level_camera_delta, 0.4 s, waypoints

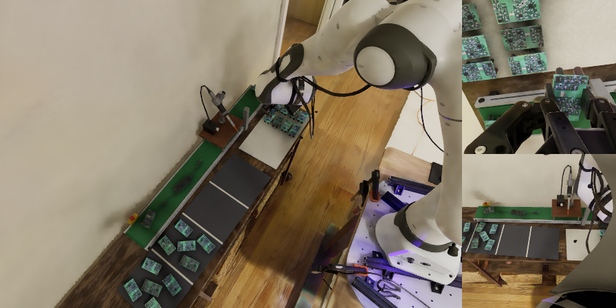R 160 865 728, -15 98 15, -68 1 -73, 32. Camera 993, 0 86 51, 100 0 0

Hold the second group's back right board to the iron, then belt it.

R489507556498500499468
